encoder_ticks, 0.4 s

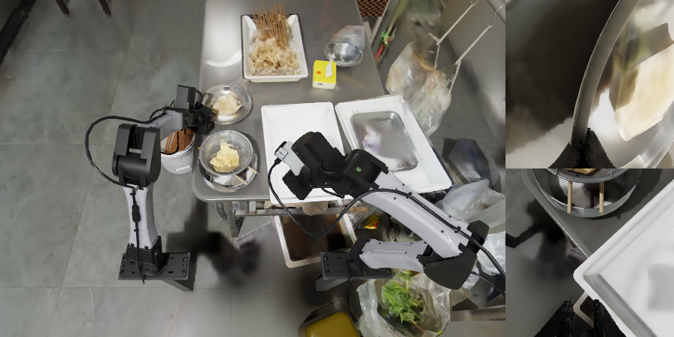R joints 51 67 73 -62 1 0, 182 -86 237, 35 41 -84, 77 -64 1, 15. L joints -10 125 87 -14 16 -72, 529 165 38, 53 -38 -76, 63 -43 65, 3. Camera -164 10 952, 47 0 -88, 0 -100 0
2630,2812,2876,1340,2059,2051,15,1931,3473,3035,1894,2227,1234,3

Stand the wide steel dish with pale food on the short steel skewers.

2630,2812,2876,1340,2059,2051,16,1931,3446,3043,1877,2229,1233,0
